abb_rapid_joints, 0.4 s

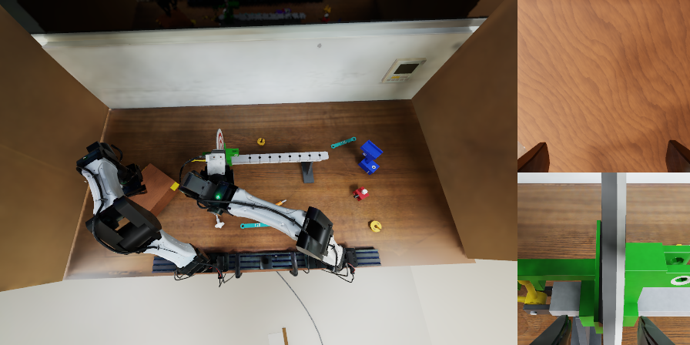R joints 65 119 106 -44 51 51, 329 154 229, 85 -1 -53, -1 -100 0, 35. L joints 38 110 94 -72 0 -76, 292 478 133, 1 1 -100, 91 42 1, 61. Camera 40 22 909, 35 0 -94, -3 -100 -1
T_ROB_R: MoveAbsJ [65.2,118.6,106.5,-44.4,51.2,51.3], vmax, fine, tool0;
T_ROB_R: g_MoveTo 35.4;
T_ROB_L: MoveAbsJ [37.8,110.3,94.2,-72.3,0.4,-75.8], vmax, fine, tool0;
T_ROB_L: g_MoveTo 60.8;

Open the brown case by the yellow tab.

T_ROB_R: MoveAbsJ [66.9,112.1,104.6,-56.1,48.1,59.4], vmax, fine, tool0;
T_ROB_R: g_MoveTo 38.1;
T_ROB_L: MoveAbsJ [29.9,98.6,78.1,-61.6,-7.8,-70.5], vmax, fine, tool0;
T_ROB_L: g_MoveTo 60.3;
